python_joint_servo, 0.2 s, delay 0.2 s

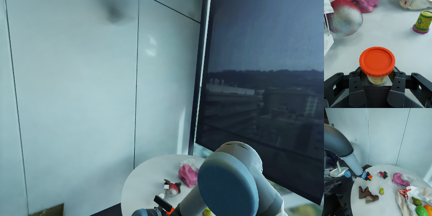R joints -149 -39 102 -155 -144 87, 558 260 26, 44 -68 -59, -84 -54 0, 39. Camera -4 537 707, 94 -31 -14, -31 -95 7
arm.servo_j([-2.597, -0.686, 1.785, -2.710, -2.515, 1.523])
arm.gripper.move(0.039)

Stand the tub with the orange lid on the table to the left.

arm.servo_j([-2.597, -0.674, 1.782, -2.720, -2.515, 1.523])
arm.gripper.move(0.000)
